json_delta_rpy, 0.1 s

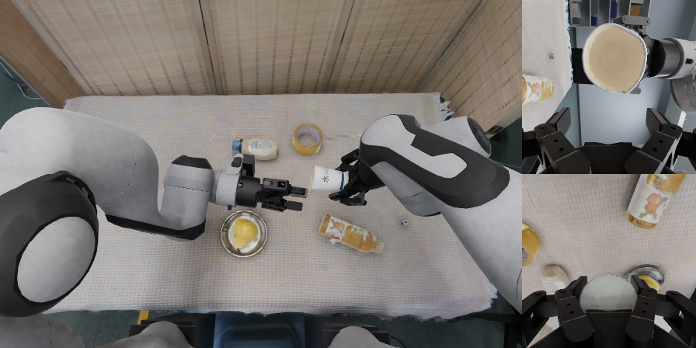R 402 -185 187, 5 50 -86, -99 10 0, 52. L 353 -97 205, -14 -99 0, 5 0 100, 85. Camera 134 -5 879, 39 1 -92, 3 -100 0

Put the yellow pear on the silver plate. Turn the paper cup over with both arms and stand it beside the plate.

{"right": {"grip": 0.60}, "left": {"rotation": {"roll": 0.3, "pitch": -0.1, "yaw": 0.1}}}
